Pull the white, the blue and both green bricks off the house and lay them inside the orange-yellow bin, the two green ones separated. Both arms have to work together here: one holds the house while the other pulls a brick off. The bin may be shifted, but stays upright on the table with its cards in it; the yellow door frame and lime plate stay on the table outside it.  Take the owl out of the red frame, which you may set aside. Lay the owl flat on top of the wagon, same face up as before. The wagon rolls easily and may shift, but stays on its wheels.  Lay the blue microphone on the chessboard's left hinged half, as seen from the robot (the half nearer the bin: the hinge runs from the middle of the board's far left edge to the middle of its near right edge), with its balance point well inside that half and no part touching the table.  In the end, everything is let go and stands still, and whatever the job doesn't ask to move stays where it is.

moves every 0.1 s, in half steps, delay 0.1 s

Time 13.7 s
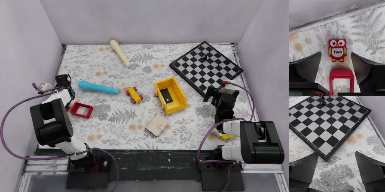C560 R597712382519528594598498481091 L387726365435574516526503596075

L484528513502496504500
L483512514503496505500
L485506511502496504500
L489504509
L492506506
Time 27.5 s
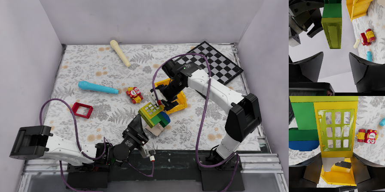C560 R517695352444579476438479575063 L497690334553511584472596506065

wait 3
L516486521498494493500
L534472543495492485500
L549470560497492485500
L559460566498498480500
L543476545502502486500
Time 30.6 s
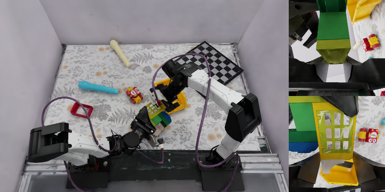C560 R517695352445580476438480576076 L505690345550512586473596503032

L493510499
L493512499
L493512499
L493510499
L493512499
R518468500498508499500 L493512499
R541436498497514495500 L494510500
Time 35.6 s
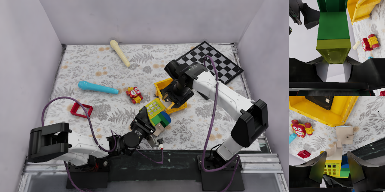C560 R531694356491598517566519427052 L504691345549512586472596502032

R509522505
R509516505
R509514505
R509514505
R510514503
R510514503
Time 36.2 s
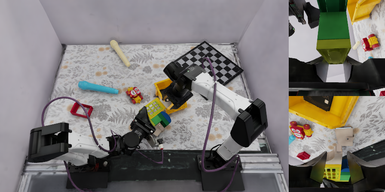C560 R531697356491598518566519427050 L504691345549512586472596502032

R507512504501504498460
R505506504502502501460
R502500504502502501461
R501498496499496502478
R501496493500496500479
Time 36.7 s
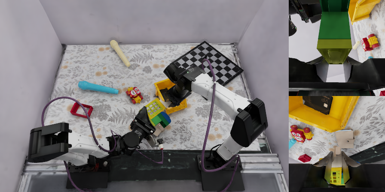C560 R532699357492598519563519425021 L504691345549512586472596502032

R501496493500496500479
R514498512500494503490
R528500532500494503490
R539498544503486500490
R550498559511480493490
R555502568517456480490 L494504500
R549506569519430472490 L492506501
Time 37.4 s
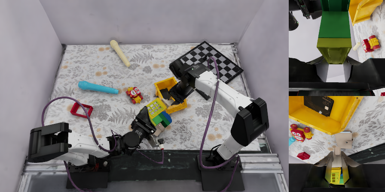C560 R537698361489598517568520429020 L505690345550512586473596503032

R522506561517402467490 L494506500
R508510555516386463490 L496506499
R499508557513382464490 L496506499
R492506559511382462490 L496506499
R484506565510384461490 L498506499
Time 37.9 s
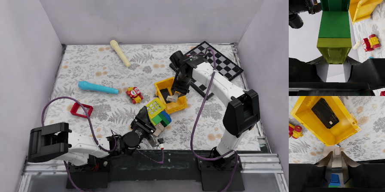C560 R540699372495597522597510477020 L505690345549512586473596502032

R480506567508386460490
R480508575510388461490
R484510584513390461490
R489512583516396463490
R493514581516402466490
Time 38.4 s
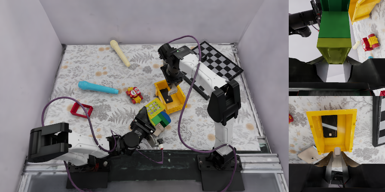C560 R535701386499597526591491541020 L504691345549512586472596502032

R491516553509428474490
R487518534504450483490
R485512521503472490490
R483508514504484495490
R483504514505490497490
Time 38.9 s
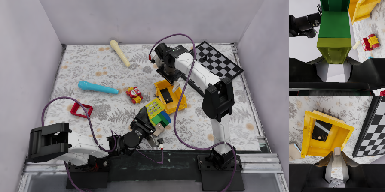C560 R535704392501596527569480570020 L504690345549512586473596502032

R483504514506494500490
R481504513506496500490
R481504513506498500490
R482504511
R488502511
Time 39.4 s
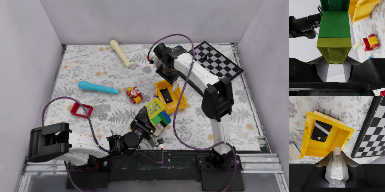C560 R534704392501596528566478572020 L504690345549512586473596502032

R496500507
R499496504
hold
hold
hold
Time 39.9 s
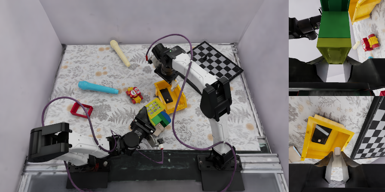C560 R533704393501596529566477572020 L504690345549512586473596502032

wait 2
R505498491503514503490
R508498481505526504490
R508526488505526507490
R507552495505520507490
R507574504505510507490
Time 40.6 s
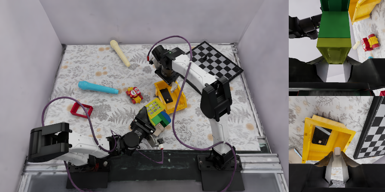C560 R534708392504596529571477566020 L504691345549512586473596502032

R509590511506506505490
R515582507505504504490
R516574503503502503490
R507548501
R501530498500500500490
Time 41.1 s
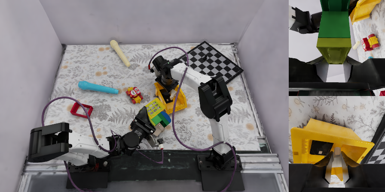C560 R535723391504596529572478565020 L504691345549512586473596502032

R500516500
R504514495
R507514498498500499514
R507514498498500499511
R507514498498500499510
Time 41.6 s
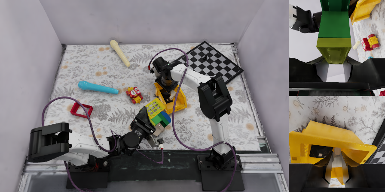C560 R534724392503595530572477565025 L504691345549512586473596502032

R510514495
R511514493
R511514493
R516470485494502498500
R518428479494502498500
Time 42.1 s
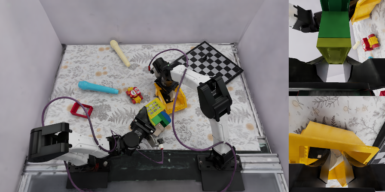C560 R535725391503595530572477565031 L504691345549512586473596502032

R510384469493502499500
R496344468495502503500
R490334447497500516505
R493346415495502525505
R497362374491502532510
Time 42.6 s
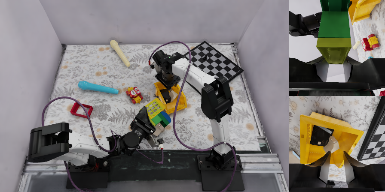C560 R535710389503596527573479566033 L504691345549512586473596502032

R493370354492502538507
R480384346498502543510
R467392348502502549507
R460412344505502552511
R453428346504502554507
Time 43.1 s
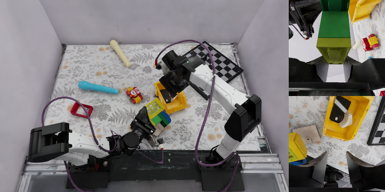C560 R535689365484594529575493565047 L504691345549512586473596502032

R444464350501502554513
R438490357500500552509
R449514390496498536511
R460522421493494523505
R467508464497498516500
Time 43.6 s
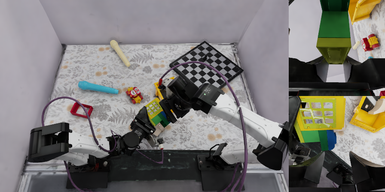C560 R530687338463588529572508568063 L504691345549512586473596502032

R476500482497500513500
R482486490500500513500
R484484491500500513500
R487484491499500510500
R488484490499500510500
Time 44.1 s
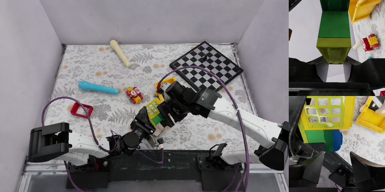C560 R528689336462588527572510568065 L504691345549512586473596502032

R489486491499498510500
R492486493501498508500
R495492496
hold
hold
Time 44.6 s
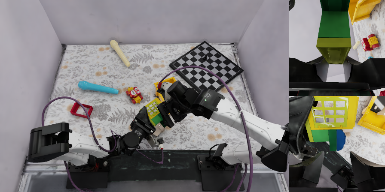C560 R527687334457586528572514568065 L504691345549512586473596502032

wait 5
R490510512502502513500
R479516524505504528500
R476540519502502525500
R471550512503502518500
R476536506504500511500
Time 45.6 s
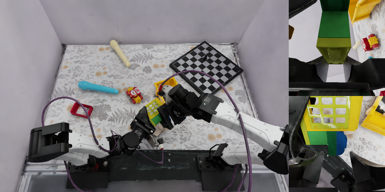C560 R526694334452584527570518569065 L504691345549512586473596502032

R487524502502500507500
R490506502
R492496503
R495494503
R496494502
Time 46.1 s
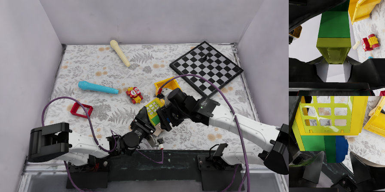C560 R525698335450583527570520569065 L504691345549512586473596502032

R496494502
R497494500
R497496500502500501460
R499496502502500501460
R499496502502500501460
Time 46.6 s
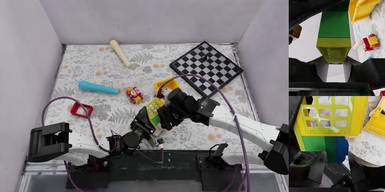C560 R524698335450582527570520569046 L504691345549512586473596502032

R500496503500500500463
R499496502500500500463
R499496502500500500463
R491490516500504500490
R481484531500508500490
R485484521497516500490
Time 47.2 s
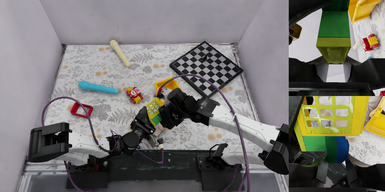C560 R524698335450582527570520569038 L504691345549512586473596502032

R491488511496524502490
R497490503493532505490 L504500498
R503490503492536503490 L505498497
R511494509492540503490 L505500497
R521498515492540503490 L505500497
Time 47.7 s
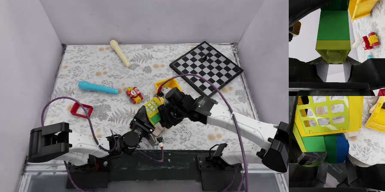C560 R524698334453584527577523560038 L503690346547512588473596501032

R535504514496528502490 L504500498
R549512510500514500490 L503500497
R568520516497518497490
R580526521490524494490 L493500502
R580528526475548484490 L493500502
